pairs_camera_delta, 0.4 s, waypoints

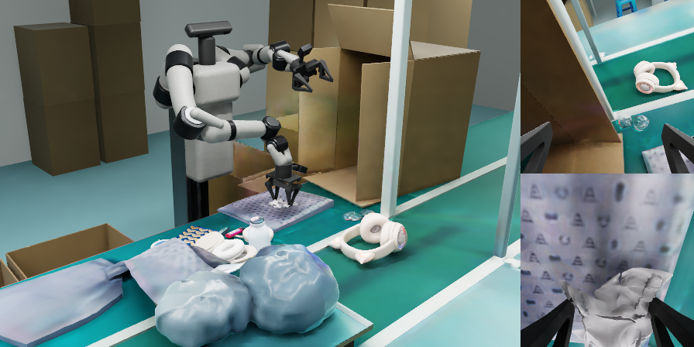R 75 90 1956, -1 93 36, 76 24 -60, 61. L 206 -306 2016, 59 59 -55, -81 44 -39, 89. Camera 818, 0 -94 -34

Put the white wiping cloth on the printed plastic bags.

R: position x=+13 y=+6 z=+18 rotation rx=-0.9 ry=+0.1 rz=-0.9 grip=-2
